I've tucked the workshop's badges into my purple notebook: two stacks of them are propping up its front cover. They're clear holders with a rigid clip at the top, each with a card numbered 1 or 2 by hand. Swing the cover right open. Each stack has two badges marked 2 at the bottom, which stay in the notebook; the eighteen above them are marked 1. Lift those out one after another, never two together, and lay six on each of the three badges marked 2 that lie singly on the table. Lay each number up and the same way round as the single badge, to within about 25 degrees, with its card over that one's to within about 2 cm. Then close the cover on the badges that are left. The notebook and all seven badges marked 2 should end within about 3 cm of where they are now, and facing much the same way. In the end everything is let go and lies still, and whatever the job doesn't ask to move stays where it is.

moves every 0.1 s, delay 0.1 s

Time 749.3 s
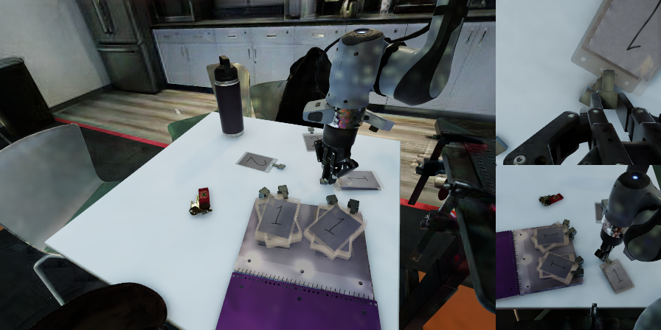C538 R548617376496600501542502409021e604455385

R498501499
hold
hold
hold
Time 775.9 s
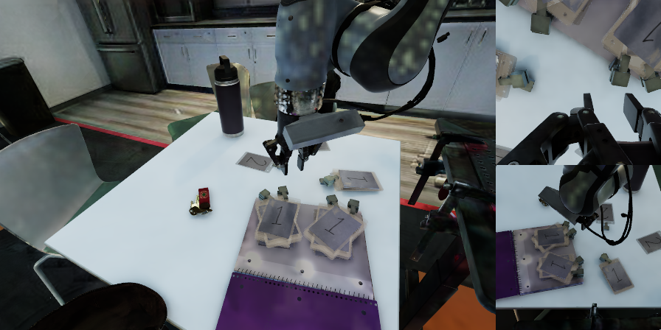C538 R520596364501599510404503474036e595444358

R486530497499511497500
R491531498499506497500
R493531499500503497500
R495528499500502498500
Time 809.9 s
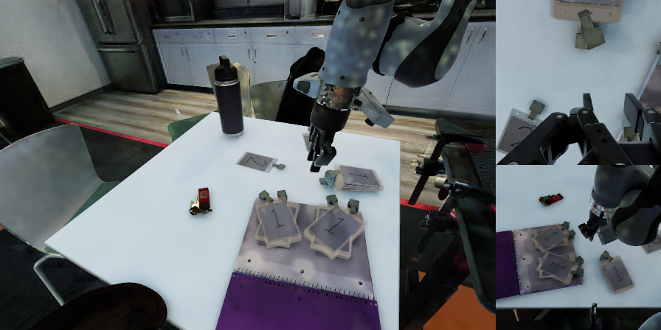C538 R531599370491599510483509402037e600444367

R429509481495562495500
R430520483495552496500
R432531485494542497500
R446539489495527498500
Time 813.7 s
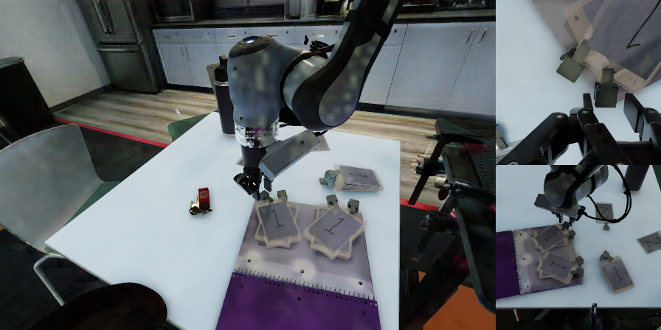C538 R502612361503600506425507434037e582464364

hold
hold
R500500501500501500463
R500500501501502500463
R500500500501501500467
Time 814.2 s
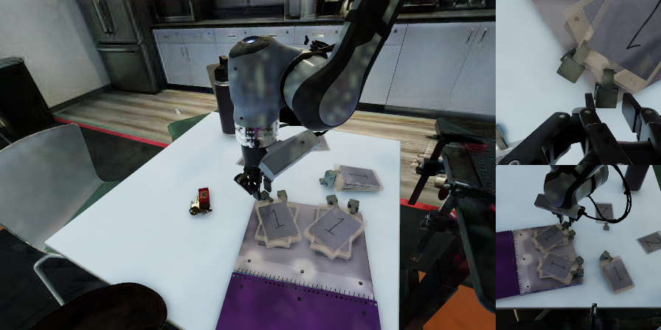C538 R503612361503600506425507434028e582464364

R499500500500500500477
R499500499500499500480
R500500500500500500480
R500496500500500500480
R500493500
R500486501
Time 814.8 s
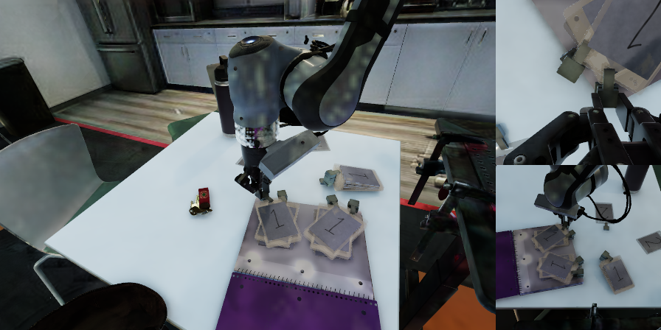C538 R502612361503600507425507434021e583463363

R502480501
R507472508
R513466516499501499490
R524466531499502499490
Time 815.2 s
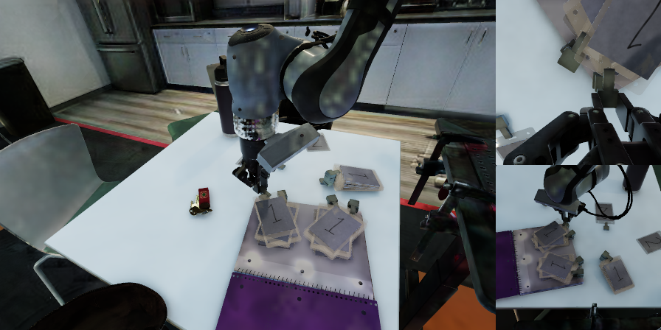C538 R501606363501600507423506436021e585459364

R533468544499502498490
R544477560498503498490
R550485570498504499490
R554493576497505499490
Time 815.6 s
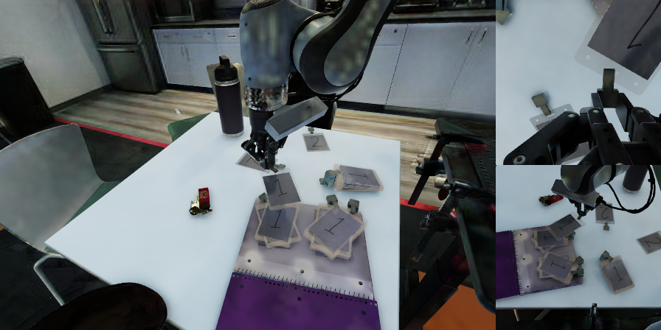C538 R509599377502600508420506440021e592453367

R554497579497505501490
R553499580498504501490
R551499580498504502490
R549500579498504502490
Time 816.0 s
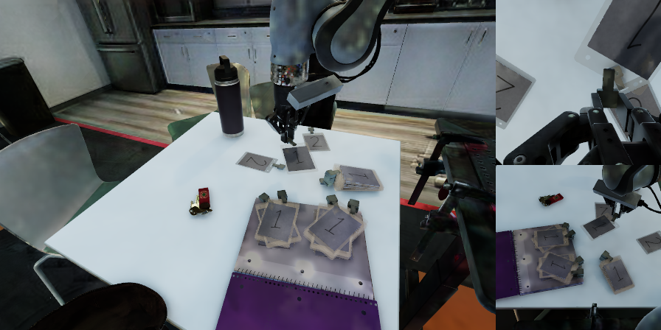C538 R526598408502600506415505448021e603450378

R547502579498504502490
R545512578498503502490
R541522577498503502490
R532534568
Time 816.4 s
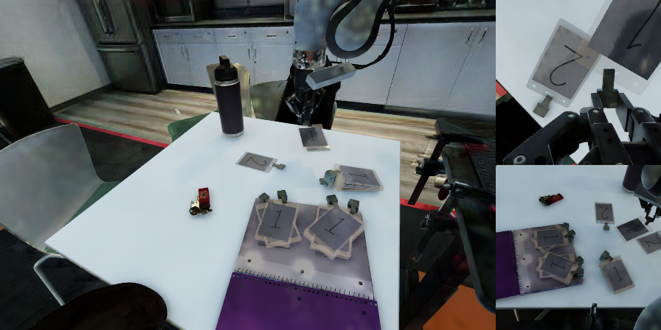C538 R543598433502600506411505455021e610451387

R524544559498500502490
R513547544
R505547533498498502490
R497540521498497502490
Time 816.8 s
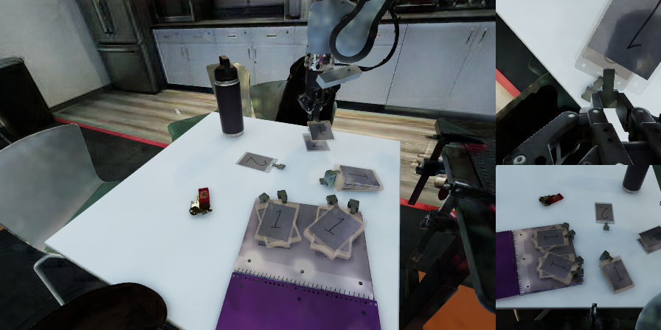C538 R551606447502600505410504457021e613457394

R493533514499497501490
R492525509499497501490
R492519507500497501490
R493514507500497501490
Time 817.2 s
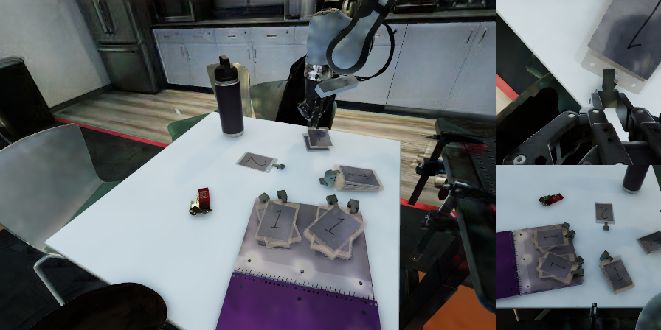C538 R551614449501600504409503458021e612464398

R494511506500497501490
R495510506500497500490
R496509506500497500490
R496509505500497500490
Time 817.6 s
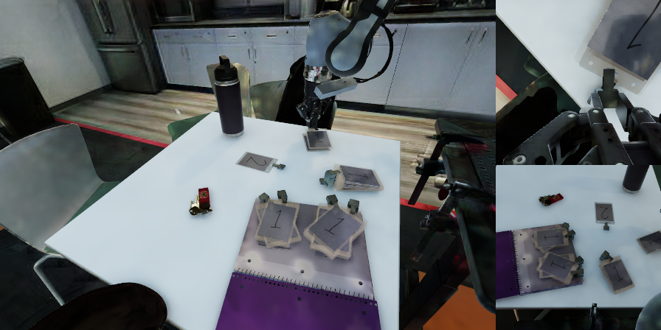C538 R551615450501600504409503458021e612465398

R496509505500497500490
R497509504499497500490
R498507503
R499504502
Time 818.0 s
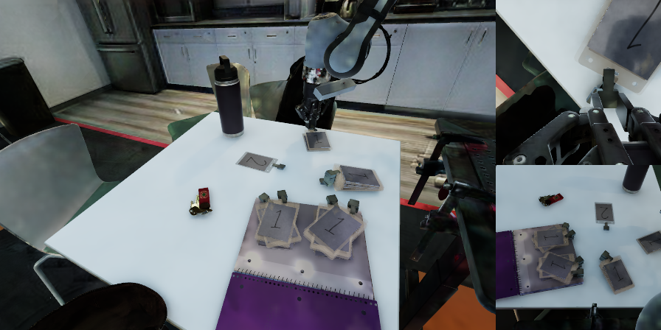C538 R550617451501600504410503456021e612467399

hold
hold
R501498499
R502498498
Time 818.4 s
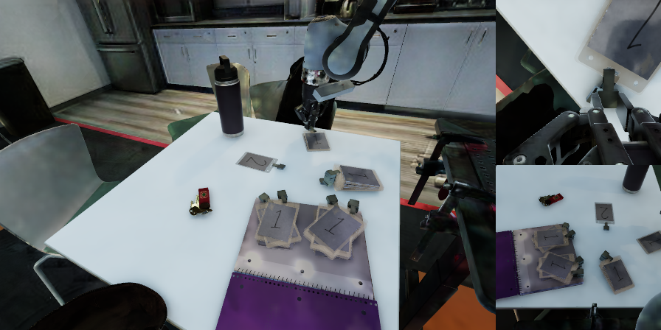C538 R549617452500600505411503455021e611468399

R502498498
R501498498
R501498498
R501498499
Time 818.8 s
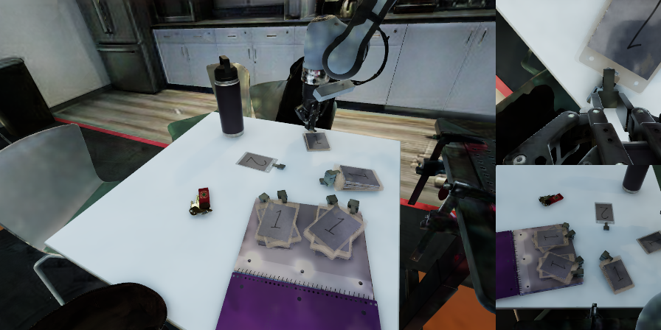C538 R550617451501600504411502455021e612468399

hold
hold
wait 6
R500498499501500500516
R501498499500500500516
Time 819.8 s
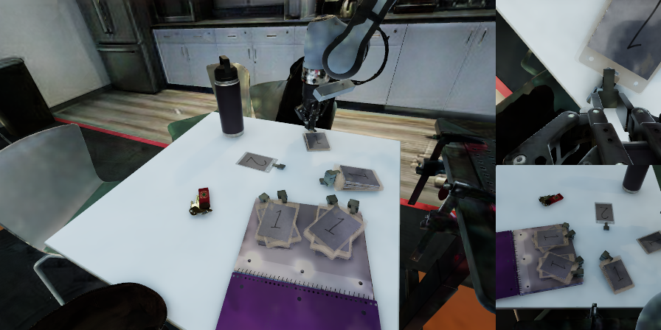C538 R550617451501600504411502455021e612468399

R501497499500500500516
R501497498500500500507
R501492498
R501488498
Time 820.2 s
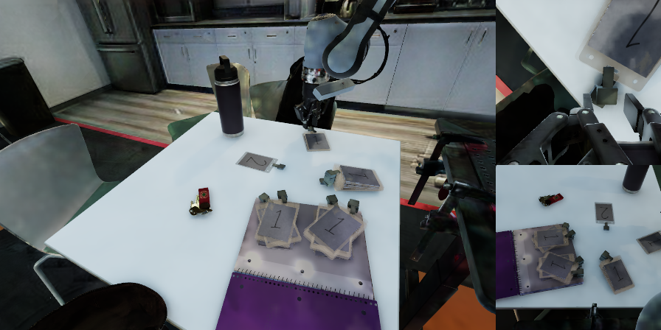C538 R550616452501600504411502455036e612467399

R498478491
R495470484500502500500
R489464468500504500500
R484460455500507500500
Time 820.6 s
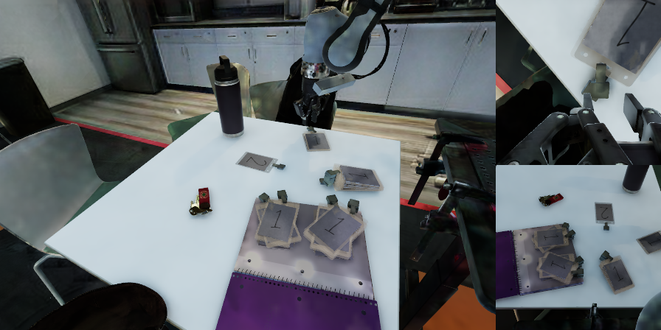C538 R548610449500600504411502455036e612462396

R477466436501510499500
R472472422501512499500
R468482412501513499500
R467489409501513499500
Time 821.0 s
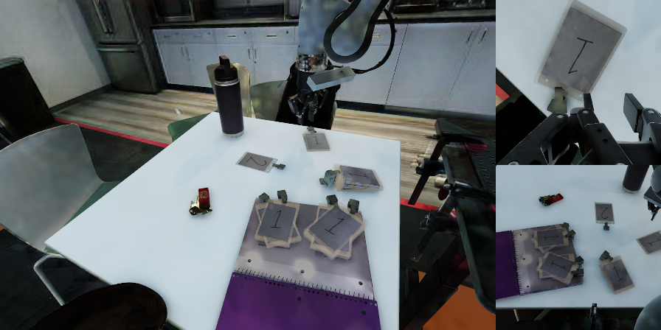C538 R539601428501600504408502461036e608453386

R467495411502514500500
R466497414503514501500
R464498415503514501500
R463498416503514502500
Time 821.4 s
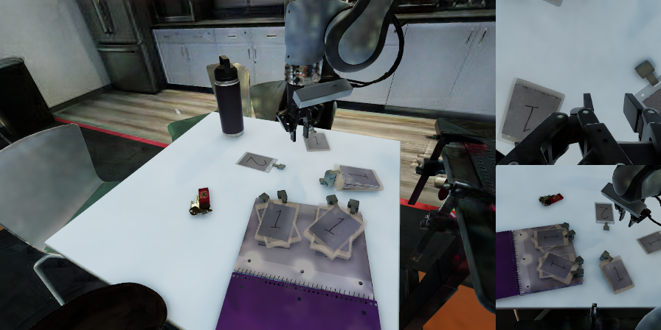C538 R529600398504600504405505470036e600448373

R463501420503513502500
R464503424502513502500
R470510438502511501500
R474516449502509501500
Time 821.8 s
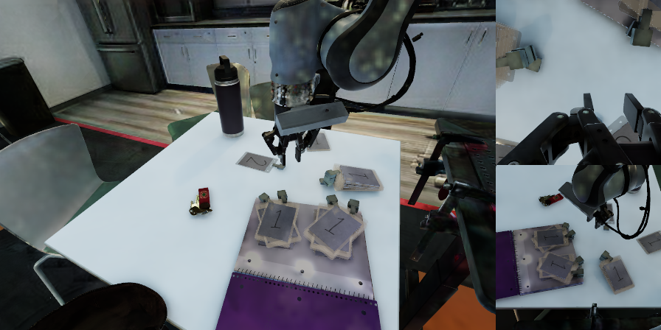C538 R521600375503600505402504478036e594447362

R480523468502507501500
R482528481501506501500
R486530493501505501500
R487530501501504501500
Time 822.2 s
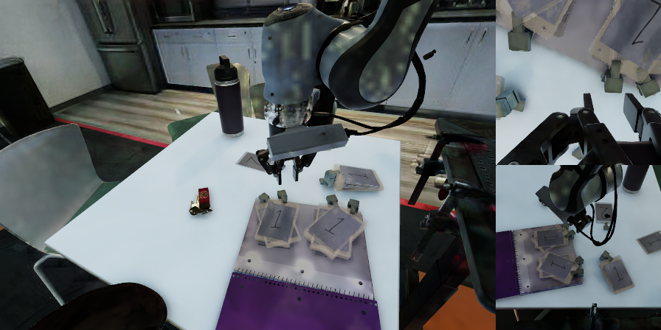C538 R518603362504600506402505482036e589449356

R488527503501503502500
R487523503501503503500
R487519502501503503500
R487517501501502503500
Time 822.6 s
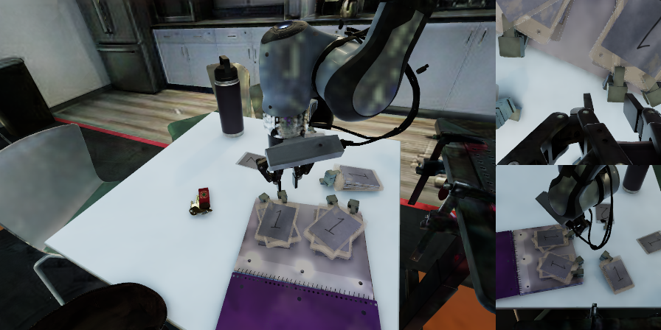C538 R518608362505600506402506483036e586453356

R488514501501502503500
R488512501501502503500
R488510501501502503500
R488509501501502503500
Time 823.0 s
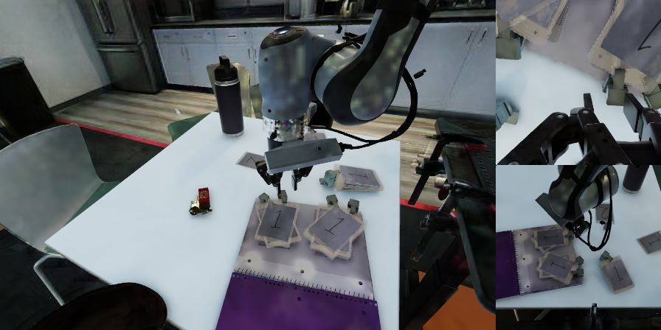C538 R517610362505600506402506483036e585454356

R489509501501502503500
R489509501501502503500
R491509501501502502500
R494507501
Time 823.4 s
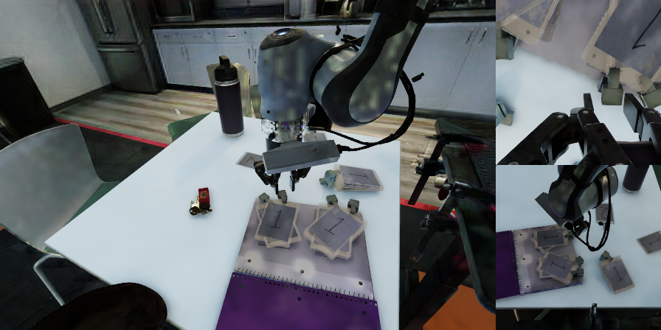C538 R516611362504600506401504485036e585455356

R496504501
R498501501
hold
R501498501
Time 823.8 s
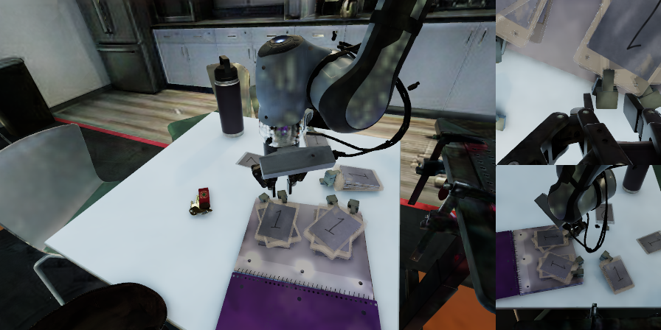C538 R514613362503600506401504485036e583457356

R502498500
R502498500
R502498500
R502498500
R502498500
R502498500
R502498500
R502498500
R502498500
R502498500
R502498500
R502498500
R502498500
hold
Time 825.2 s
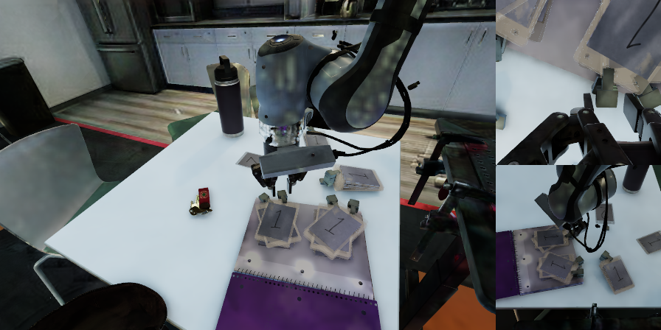C538 R514612362503600506401504485036e584457356

hold
hold
hold
hold
R499501500500501500464
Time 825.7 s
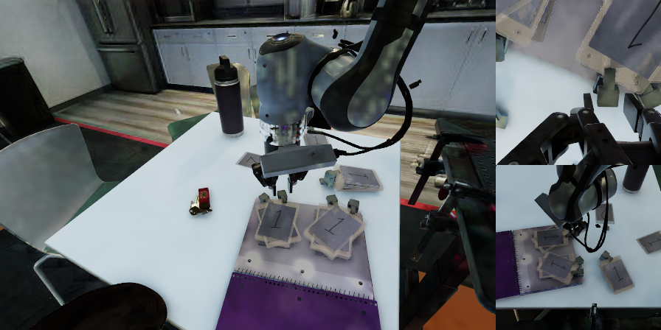C538 R515612362503600506401504485036e584456356

R499501500500502500464
R499501499500501500468
R499501499500499500478
R499501499500499500480
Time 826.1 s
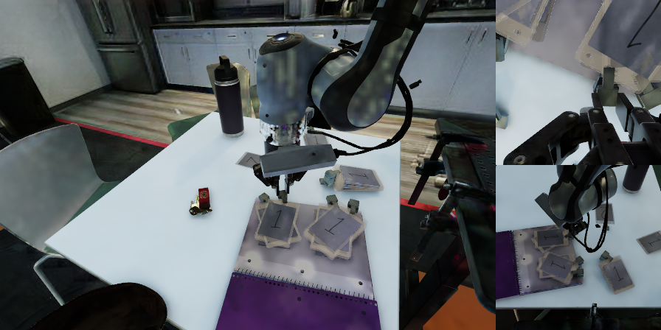C538 R515612362503600506401504486020e584456356

R499501499500499500480
R499497499500499500480
R499494499
R500486500
R500479501
R505471508
R511465515499497499490
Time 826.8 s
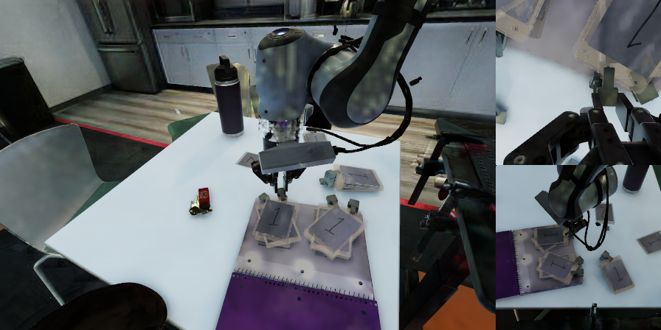C538 R513608363502600507401503486020e586454356

R519464530499495499490
R526466542499493498490
R534475558499491498490
R539484568499490498490
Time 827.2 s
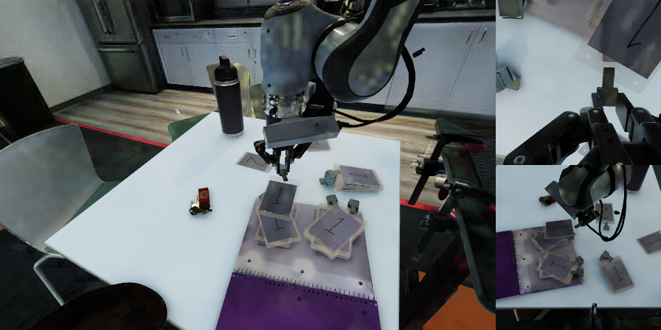C538 R517600373501600508402503483020e591449359

R542491575498489498490
R541496577498488499490
R539498578498487500490
R536499577498487501490
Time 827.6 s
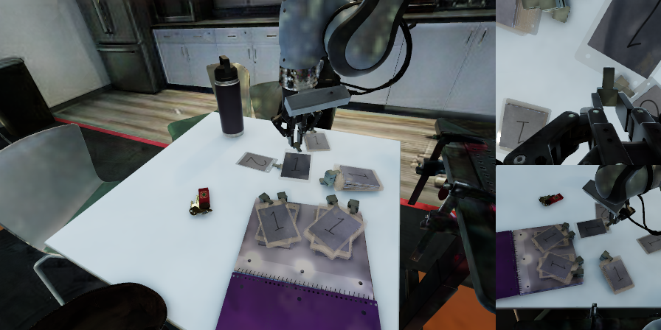C538 R530597402503600508404505473020e600446370

R533499578498487501490
R530501579499487501490
R526510578499488502490
R524520577498489501490
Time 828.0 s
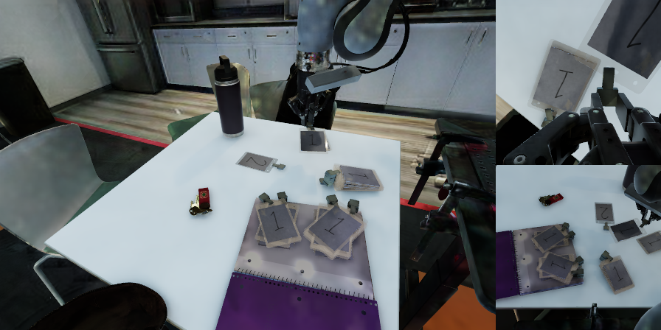C538 R543596427503600509407506463020e608447381

R518533567498491501490
R513542558498493501490
R505545543498494502490
R499544533498495502490
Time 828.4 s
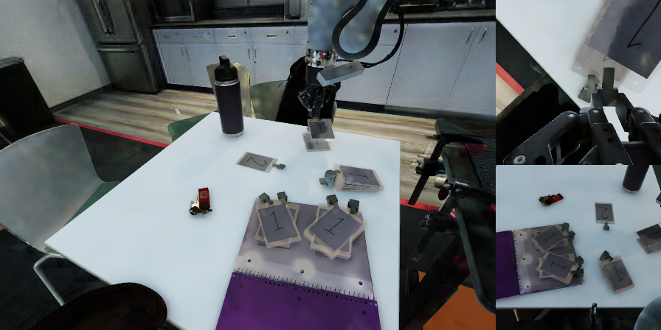C538 R551603446503600508409506458020e611454390

R494538522499496502490
R492531515499497502490
R491523510500497502490
R492517508500497501490
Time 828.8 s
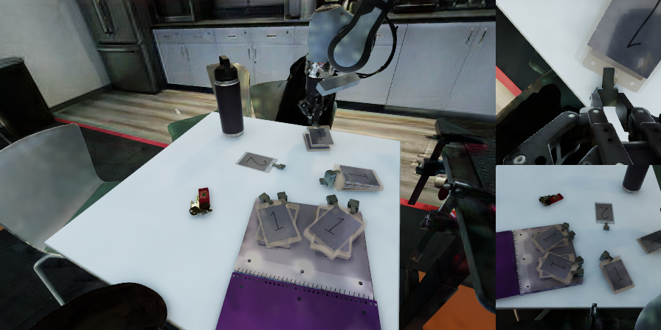C538 R552612449502600507410505457020e611461395

R493512507501497501490
R494509507
R494507507
R495506506
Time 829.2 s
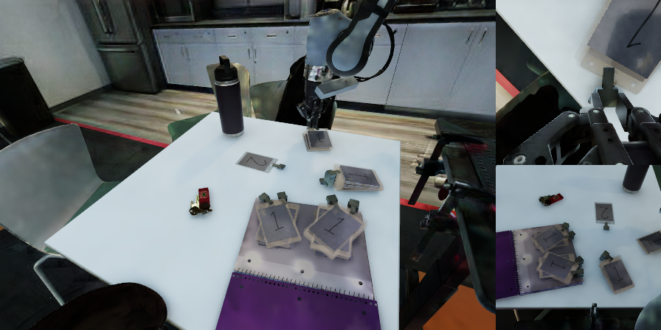C538 R551613449502600507410504457020e610463396

R495506506
R496506505
R497505504
R498504502
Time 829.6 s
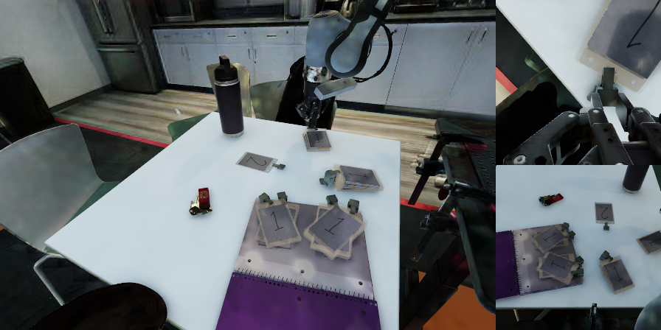C538 R550614451501600507411504455020e610464396

hold
hold
hold
R501498500
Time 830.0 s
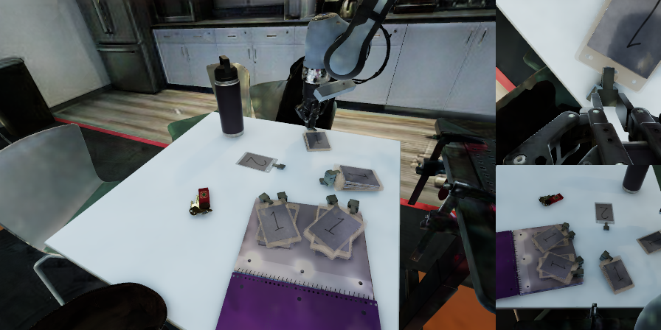C538 R550615451501600508411504455020e609466397

R501498499
R501498499
R501498499
R501498499
R501498499
R501498499
R501498499
R501498499
R501498499
R501498499
R501498499
R501499499
R501499499
R501500498
R501500498
R501499498499501500516
R501498499499501500516
R501497499499501500516
R501497499499500500507
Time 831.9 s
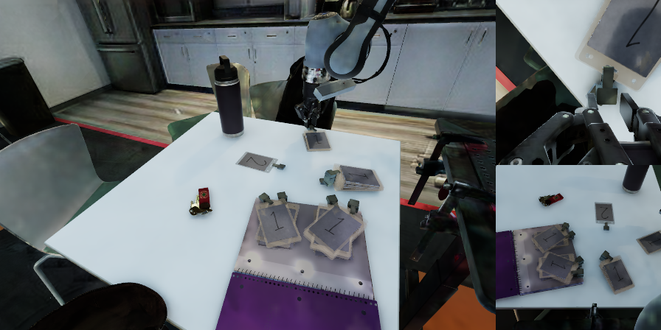C538 R550615451501600508411504455037e609465396

R501493499
R500488498
R497478492
R494470486
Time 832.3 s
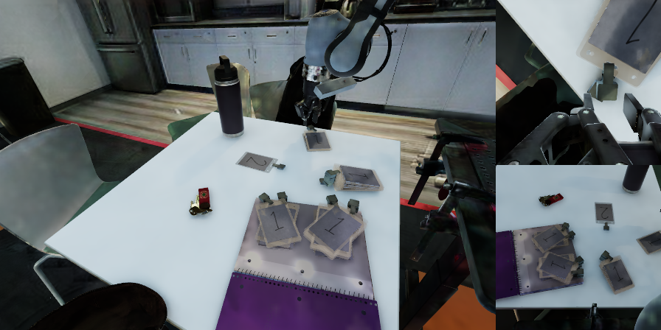C538 R549612452500600508411504455036e610463395

R487465472498498499500
R483463461498497499500
R475470446498495498500
R469478434498495497500
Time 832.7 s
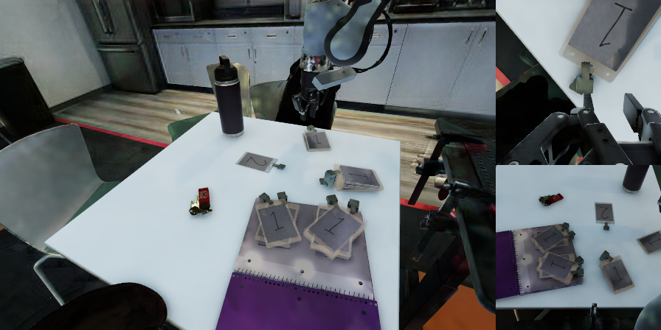C538 R544603443499600508413503451036e610456390

R463488423498495497500
R459494418499496497500
R458498417499496497500
R457498419500495498500
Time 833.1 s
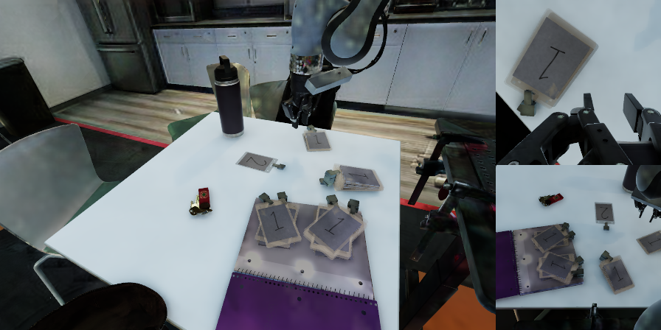C538 R534600422500600506416503446036e605451382

R457498421500495498500
R457498423501495497500
R457498424501495497500
R455499425501495497500
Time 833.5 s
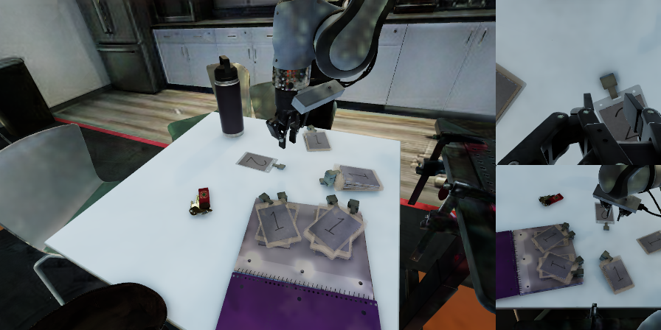C538 R519600392501600504421503439036e597450371

R456503432502496498500
R456508438502497498500
R462518450
R465527459501499499500
